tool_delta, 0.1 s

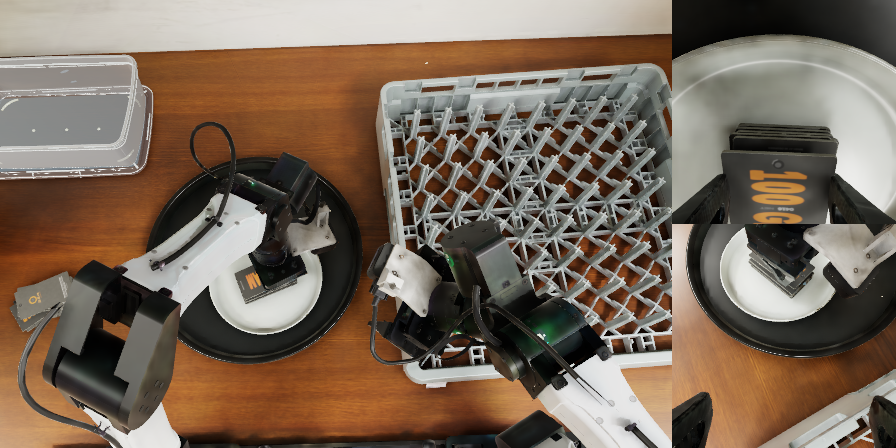R 57 708 180, -61 74 29, 43 0 90, 78. L -109 855 270, 0 100 0, 45 0 -89, 49. Camera 900, -2 93 37, 100 2 0

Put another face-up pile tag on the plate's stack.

R500500500500500500501 L499502503500499503497
